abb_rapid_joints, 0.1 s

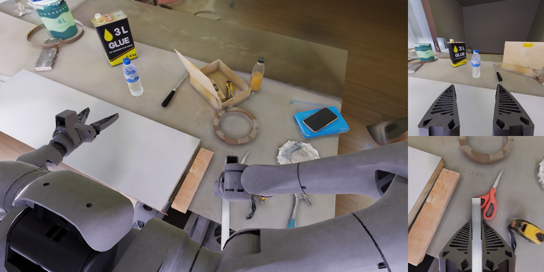R joints 57 -48 -161 -154 135 4 -51, 305 -142 19, 26 8 -96, 32 -95 1, 27. L joints 138 8 -40 -156 -41 25 3, 363 432 145, 92 17 -36, 18 -98 0, 119. Camera 1 -173 836, 51 21 -83, 40 -92 1
T_ROB_R: MoveAbsJ [57.4,-48.2,-161.2,-154.4,134.6,4.4,-50.9], vmax, fine, tool0;
T_ROB_R: g_MoveTo 26.8;
T_ROB_L: MoveAbsJ [138.0,8.1,-40.5,-156.0,-41.1,24.8,2.8], vmax, fine, tool0;
T_ROB_L: g_MoveTo 119.0;

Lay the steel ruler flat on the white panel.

T_ROB_R: MoveAbsJ [57.5,-48.2,-161.4,-154.5,134.5,4.5,-50.9], vmax, fine, tool0;
T_ROB_R: g_MoveTo 16.0;
